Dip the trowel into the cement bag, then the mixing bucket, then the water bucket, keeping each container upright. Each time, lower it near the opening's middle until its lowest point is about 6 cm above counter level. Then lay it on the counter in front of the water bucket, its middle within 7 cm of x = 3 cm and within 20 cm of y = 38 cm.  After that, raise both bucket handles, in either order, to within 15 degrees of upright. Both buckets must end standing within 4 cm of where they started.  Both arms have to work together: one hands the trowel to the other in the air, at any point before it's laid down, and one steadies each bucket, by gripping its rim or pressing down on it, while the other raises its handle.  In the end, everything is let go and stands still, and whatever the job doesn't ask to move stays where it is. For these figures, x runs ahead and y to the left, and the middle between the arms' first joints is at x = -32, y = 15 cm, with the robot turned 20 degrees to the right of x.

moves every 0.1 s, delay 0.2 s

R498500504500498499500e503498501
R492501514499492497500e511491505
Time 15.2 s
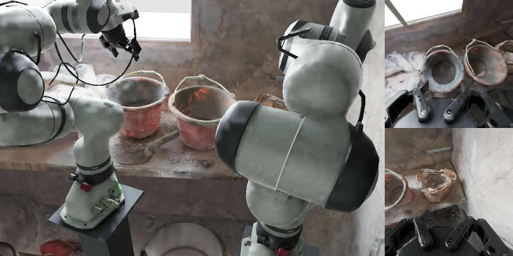C534 R605621470516589543594500465088e538570338 L439618537518588544592501460088e400573392

R483503529497483495500e523481511
R472506544495475492500e535470521
R459508555495468490500e541465530
R444512562496462488500e542465539
R428518564496458487500e539466549
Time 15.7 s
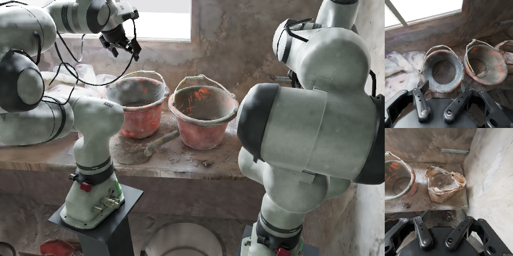C534 R593623487511589543599487501088e548561346 L439618537518588544592501460088e400573392

R411524562497454487500e533468560
R394530556498451487500e523472568
R381535543499450487500e511479571
R372540528499450488500e499485572
R369544511500451489500e488492569
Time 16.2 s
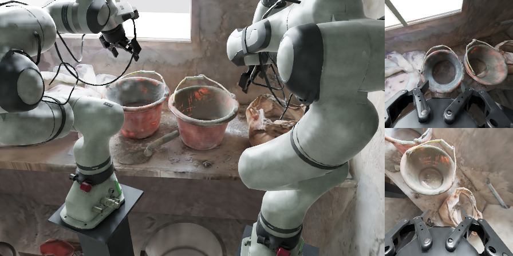C534 R542637515496591542555467577088e561547374 L439618537518588544592501460088e400573392

R375545495501453491500e478498561
R384545481502457493500e472503551
R399541472502463495500e470506540
R419535469501470496500e472508530
R443526474501479498500e478507520
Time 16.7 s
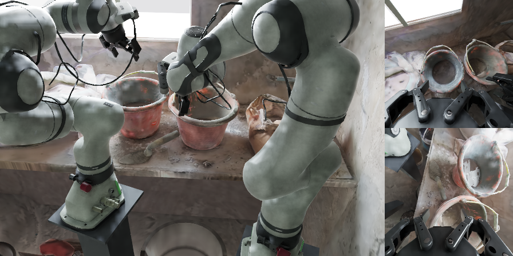C534 R477660508478592533474462589088e553545403 L439618537518588544592501460088e400573392

R468514485501488499500e487504511
R490505496501496499500e495502504
hold
R502499501
hold
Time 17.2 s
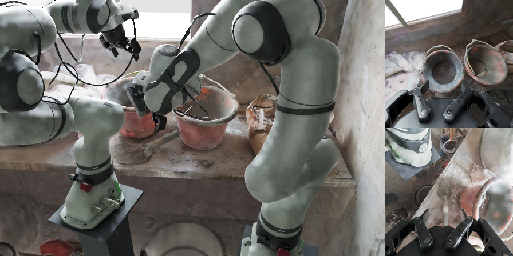C534 R462667501474592530455461581088e545547410 L439618537518588544592501460088e400573392

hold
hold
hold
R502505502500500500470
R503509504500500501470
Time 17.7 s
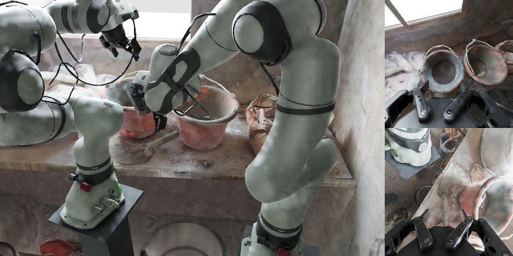C534 R462667501475592530455462581088e545548411 L439618537518588544592501460088e400573392

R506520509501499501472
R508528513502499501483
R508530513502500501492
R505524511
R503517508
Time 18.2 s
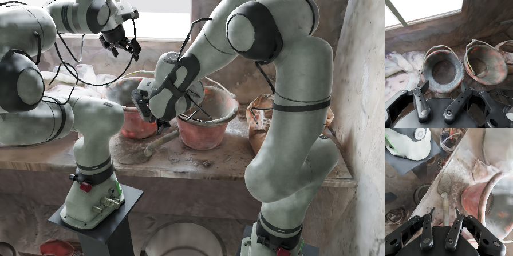C534 R465678505474591531455460580058e543550416 L439618537518588544592501460088e400573392

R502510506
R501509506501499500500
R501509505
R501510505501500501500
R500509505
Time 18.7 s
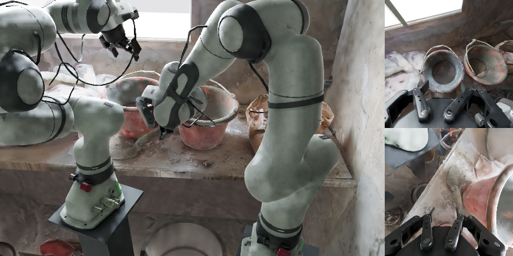C534 R467684508473591531455459580058e540552422 L439618537518588544592501460088e400573392

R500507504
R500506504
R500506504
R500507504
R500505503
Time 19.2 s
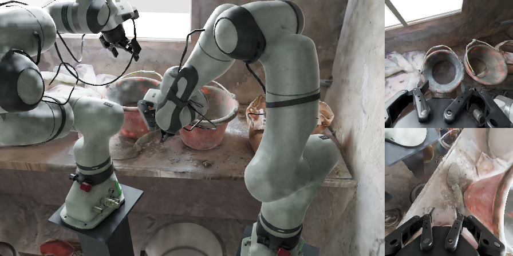C534 R467687509473591532456459580058e538554425 L439618537518588544592501460088e400573392

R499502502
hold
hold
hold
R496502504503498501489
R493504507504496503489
